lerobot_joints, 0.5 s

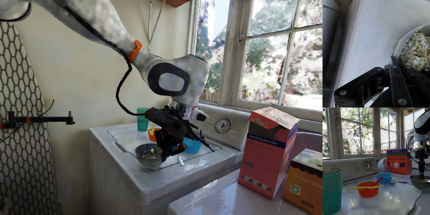R joints -18 13 6 -110 12 116 -39, 564 -77 59, -10 24 -97, -33 91 26, 4. Camera 253 -492 320, 56 81 -16, 83 -56 7
{"j1.pos": -18.0, "j2.pos": 13.1, "j3.pos": 5.7, "j4.pos": -110.3, "j5.pos": 12.1, "j6.pos": 115.6, "j7.pos": -38.8, "grip.pos": 4}

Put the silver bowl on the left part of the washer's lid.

{"j1.pos": -17.9, "j2.pos": 12.4, "j3.pos": 5.7, "j4.pos": -108.2, "j5.pos": 12.1, "j6.pos": 113.3, "j7.pos": -38.8, "grip.pos": 0}
